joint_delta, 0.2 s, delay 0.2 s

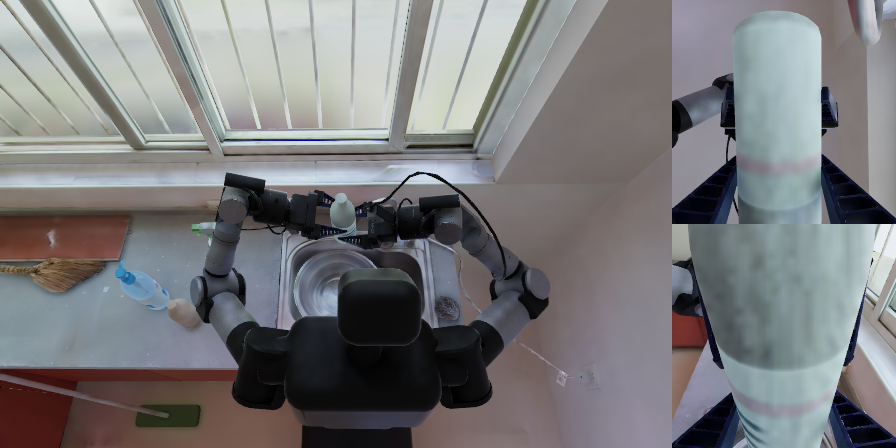R joints -56 -59 23 -117 -112 51 -123, 358 40 597, 9 96 -27, 100 -7 7, 64. L joints -53 46 4 -102 117 85 -51, 355 35 647, -4 -94 -33, 100 -7 7, 64. Camera -132 39 1575, 45 2 -89, 0 -100 -2

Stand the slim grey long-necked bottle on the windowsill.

R500500501500500500500460 L500500500500501499500518
